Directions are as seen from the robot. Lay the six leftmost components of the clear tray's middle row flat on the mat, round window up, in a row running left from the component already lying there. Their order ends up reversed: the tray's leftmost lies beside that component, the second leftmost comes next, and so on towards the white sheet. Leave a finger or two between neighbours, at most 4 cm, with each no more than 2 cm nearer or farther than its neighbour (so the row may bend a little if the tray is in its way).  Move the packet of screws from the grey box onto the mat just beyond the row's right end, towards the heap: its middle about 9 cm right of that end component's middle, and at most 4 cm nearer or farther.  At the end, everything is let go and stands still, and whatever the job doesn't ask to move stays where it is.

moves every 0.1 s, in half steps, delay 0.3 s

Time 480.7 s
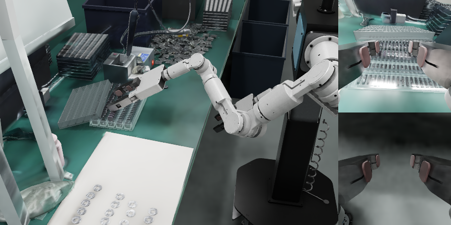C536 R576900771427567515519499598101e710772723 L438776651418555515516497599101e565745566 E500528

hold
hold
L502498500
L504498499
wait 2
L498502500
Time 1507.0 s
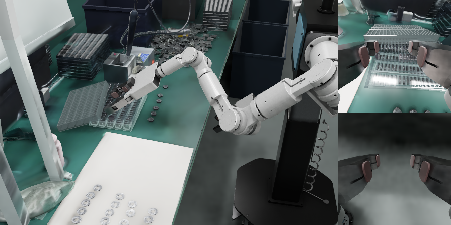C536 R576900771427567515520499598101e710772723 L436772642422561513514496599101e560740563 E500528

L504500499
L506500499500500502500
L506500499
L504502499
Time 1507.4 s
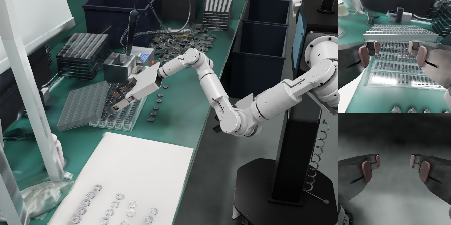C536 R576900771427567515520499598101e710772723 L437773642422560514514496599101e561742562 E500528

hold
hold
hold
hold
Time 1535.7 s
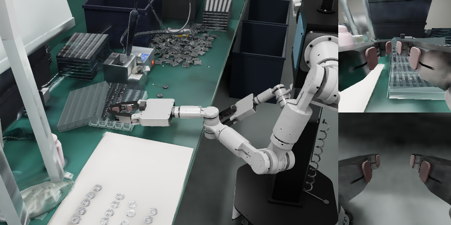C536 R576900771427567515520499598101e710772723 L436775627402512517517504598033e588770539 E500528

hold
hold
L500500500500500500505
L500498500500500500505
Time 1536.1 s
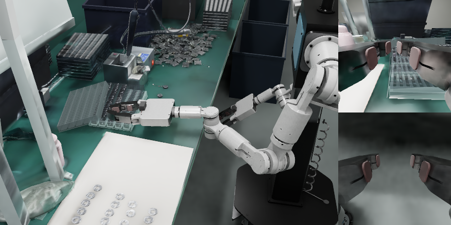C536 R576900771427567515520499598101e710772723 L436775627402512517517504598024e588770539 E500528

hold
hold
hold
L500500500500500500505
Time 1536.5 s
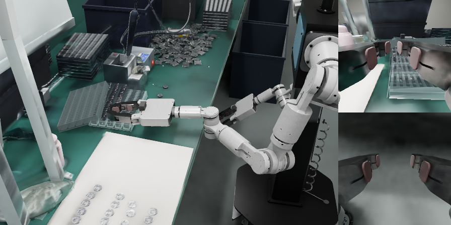C536 R576900771427567515520499598101e710772723 L436775627402512517517504598025e588770539 E500528

hold
hold
hold
L500500500500500500505
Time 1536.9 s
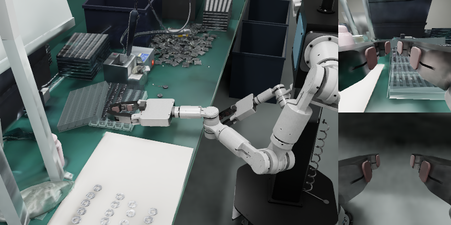C536 R576900771427567515520499598101e710772723 L436775627402512517517504598027e588770539 E500528

L500500500500500500505
hold
hold
hold
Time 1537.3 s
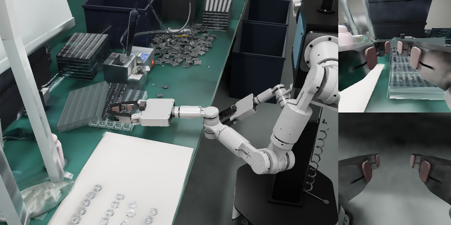C536 R576900771427567515520499598101e710772723 L436775627402512517517504598031e588770539 E500528

L500500500500500500505
hold
hold
hold
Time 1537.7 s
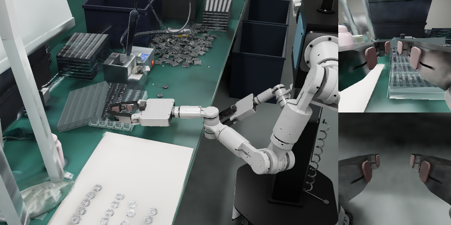C536 R576900771427567515520499598101e710772723 L436775627402512517517504598033e588770539 E500528

L500500500500500500505
hold
hold
hold
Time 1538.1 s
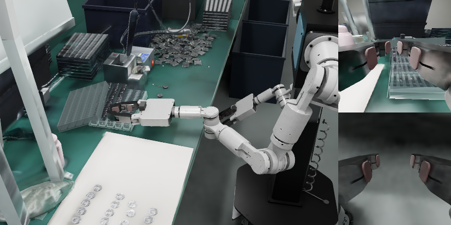C536 R576900771427567515520499598101e710772723 L436775627402512517517504598033e588770539 E500528

L500500502
L501500504
hold
L500502502
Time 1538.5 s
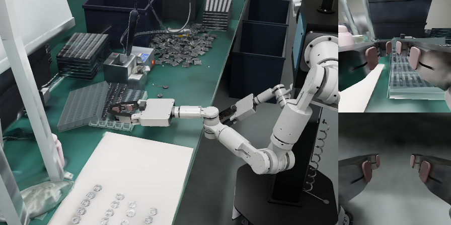C536 R576900771427567515520499598101e710772723 L436775627402512517517504598030e588770539 E500528

L500504502
L498504500
L498504500
L500504500
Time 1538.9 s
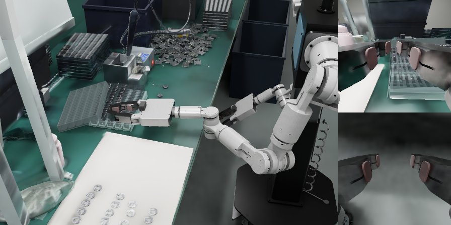C536 R576900771427567515520499598101e710772723 L436775627402512517517504598025e588770539 E500528

L500504502
L498506500
L498506500
hold
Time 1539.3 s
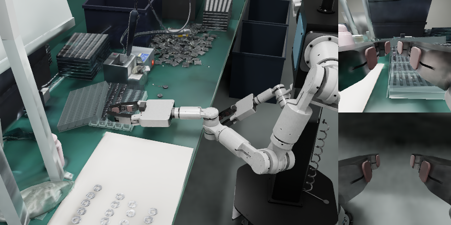C536 R576900771427567515520499598101e710772723 L436776627402512517517504598031e588770539 E500528

L500502500
L500504500
hold
hold
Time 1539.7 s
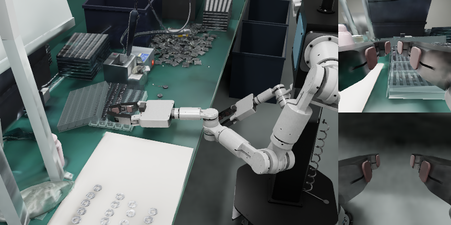C536 R576900771427567515520499598101e710772723 L436777627402511517517504598026e588770539 E500528

hold
hold
hold
hold
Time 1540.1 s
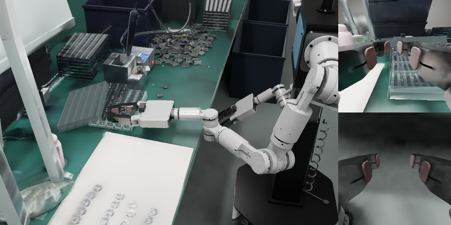C536 R576900771427567515520499598101e710772723 L435777627402511517517504598029e588770539 E500528

hold
hold
hold
hold
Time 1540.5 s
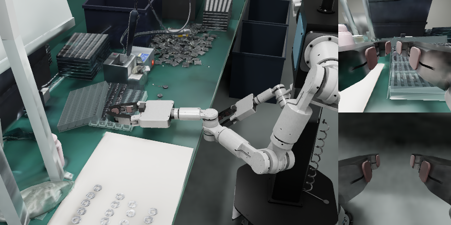C536 R576900771427567515520499598101e710772723 L435777627402511517517504598030e588769539 E500528

hold
hold
hold
hold
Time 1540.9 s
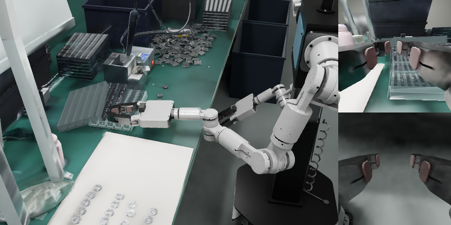C536 R576900771427567515520499598101e710772723 L435776627402511517517504598027e588769539 E500528

hold
hold
hold
hold
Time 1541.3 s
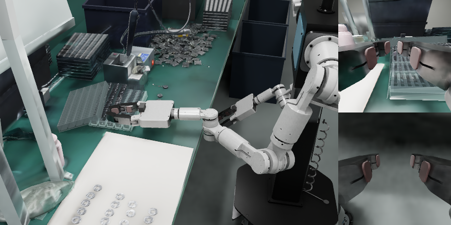C536 R576900771427567515520499598101e710772723 L435776627402511517517504598032e588769539 E500528

hold
hold
hold
hold
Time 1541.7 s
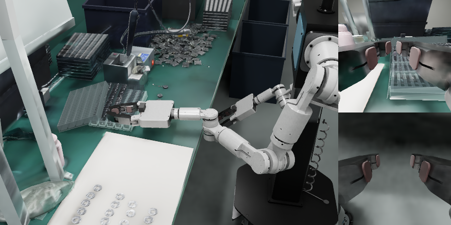C536 R576900771427567515520499598101e710772723 L435777627402511517517504598027e588769539 E500528

hold
hold
hold
hold
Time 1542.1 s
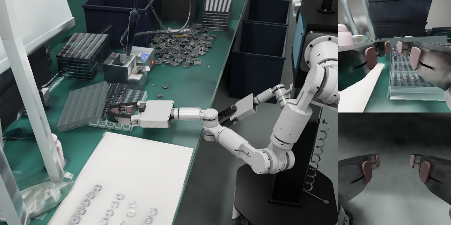C536 R576900771427567515520499598101e710772723 L435776627402511517517504598026e588769539 E500528

hold
hold
hold
hold
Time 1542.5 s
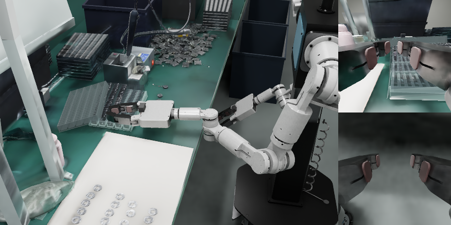C536 R576900771427567515520499598101e710772723 L435776627402511517517504598032e588769539 E500528

hold
hold
hold
hold
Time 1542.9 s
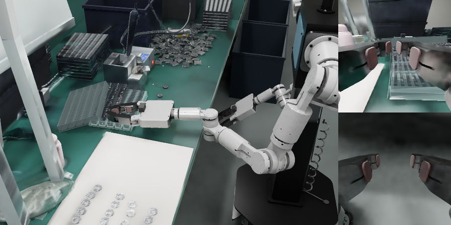C536 R576900771427567515520499598101e710772723 L435776627402511517517504598027e588769539 E500528

hold
hold
hold
hold
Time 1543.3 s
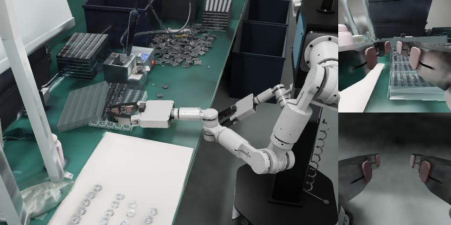C536 R576900771427567515520499598101e710772723 L435776627402511517517504598027e588769539 E500528

hold
hold
hold
hold
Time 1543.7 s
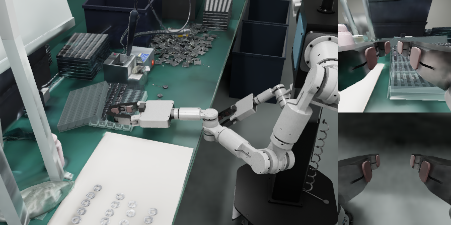C536 R576900771427567515520499598101e710772723 L435776627402511517517504598032e588769539 E500528

hold
hold
hold
hold
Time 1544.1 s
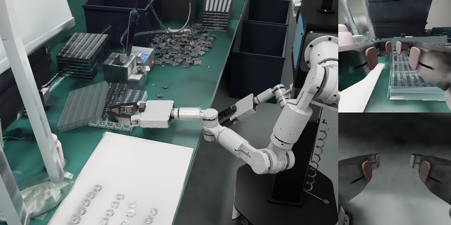C536 R576900771427567515520499598101e710772723 L435776627402511517517504598025e588769539 E500528

hold
hold
hold
hold
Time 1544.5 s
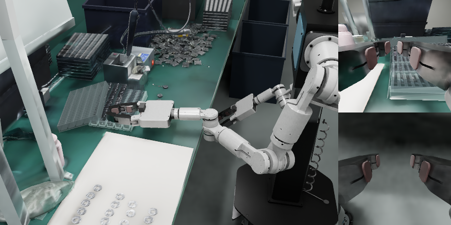C536 R576900771427567515520499598101e710772723 L435776627402511517517504598030e588769539 E500528

hold
hold
hold
hold
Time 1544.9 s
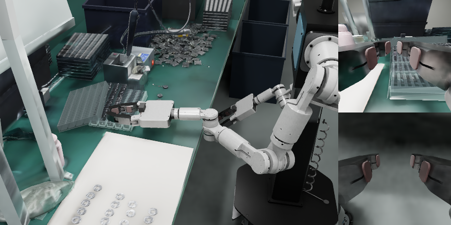C536 R576900771427567515520499598101e710772723 L435776627402511517517504598033e588769539 E500528

hold
hold
hold
hold
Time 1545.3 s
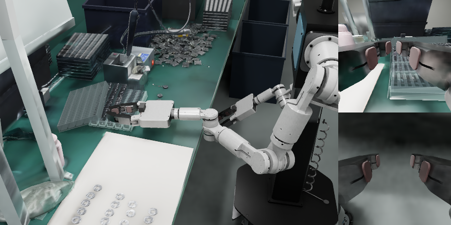C536 R576900771427567515520499598101e710772723 L435776627402511517517504598024e588769539 E500528

L500494502
L498490502
L501488504500500500496
L503486504
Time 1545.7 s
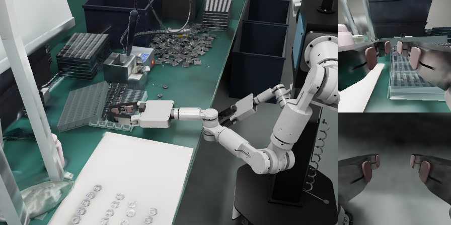C536 R576900771427567515520499598101e710772723 L435777627402511516517504598027e588769539 E500528

L503492504
L501496504
hold
hold
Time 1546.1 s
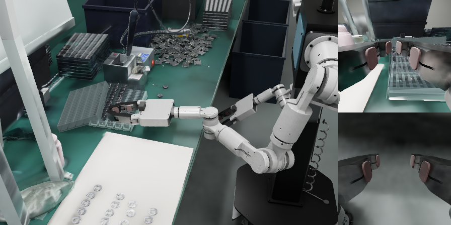C536 R576900771427567515520499598101e710772723 L436775628402512517517504598022e588769540 E500528

hold
L500502500
L500504500
hold
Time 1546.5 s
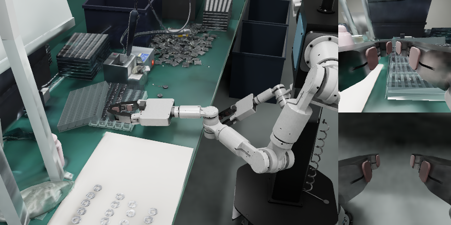C536 R576900771427567515520499598101e710772723 L436775628402512517517504598024e588769540 E500528

hold
hold
hold
hold
hold
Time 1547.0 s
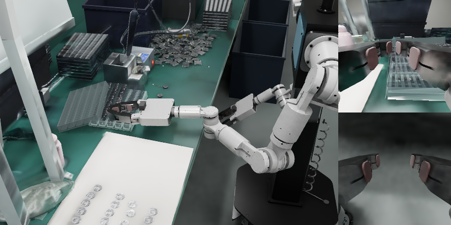C536 R576900771427567515520499598101e710772723 L436775628402512517517504598022e588769540 E500528

hold
hold
hold
hold
hold
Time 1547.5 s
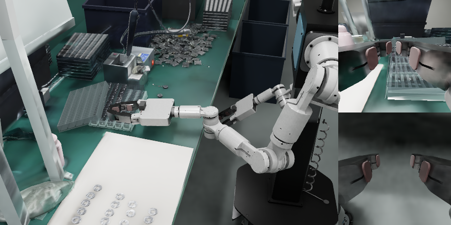C536 R576900771427567515520499598101e710772723 L436775628402512517517504598024e588769540 E500528

L502502498
L500506498
L500506500
L500504500
L500504500
L500506500
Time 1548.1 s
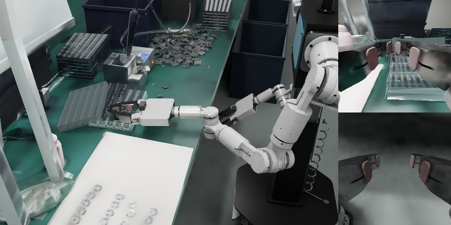C536 R576900771427567515520499598101e710772723 L436776628402511517517504598023e588769540 E500528

L500504500
L500502500
L500504500
hold
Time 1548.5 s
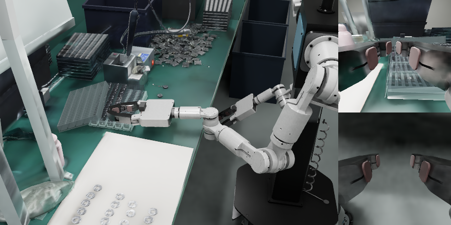C536 R576900771427567515520499598101e710772723 L436776628402511517517504598024e588769540 E500528

hold
hold
hold
hold
